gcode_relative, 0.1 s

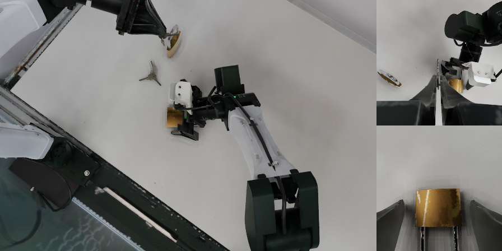R 258 116 21, -51 74 -44, 84 54 -6, 81. L 357 216 240, 47 -78 -41, -73 -61 32, 2. Camera 142 3 749, 15 10 -98, 57 -82 1

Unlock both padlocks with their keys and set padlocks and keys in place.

T1 G91 G1 X0.0 Y0.0 Z0.0 A0.0 B0.0 C0.0 S81.8
T2 G91 G1 X0.0 Y0.0 Z0.0 A0.0 B0.0 C0.0 S0.0
